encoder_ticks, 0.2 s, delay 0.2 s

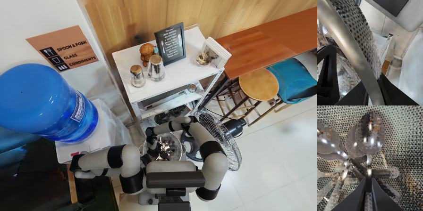R joints -50 -12 -112 -68 -44 -52 -56, 136 43 -530, -26 -32 -91, -79 61 1, 8. L joints -26 68 -114 -120 -83 39 -23, 103 121 -517, 32 -26 -91, -44 81 -38, 12. Camera 36 56 680, 36 -2 -93, -3 -100 1
1476,1917,768,1277,1544,1462,1409,8,1756,2824,753,679,1106,2489,1787,12

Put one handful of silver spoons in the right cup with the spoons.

1448,1928,773,1246,1566,1469,1400,0,1758,2824,752,684,1103,2493,1788,0
